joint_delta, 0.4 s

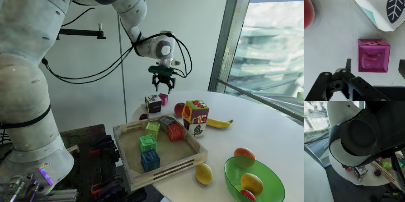R joints 26 33 3 -102 -2 135 -11, 576 320 82, -1 0 -100, -68 74 0, 78. Camera 189 -450 480, 33 81 -48, 93 -36 2

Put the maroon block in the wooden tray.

R505548498511497537506501
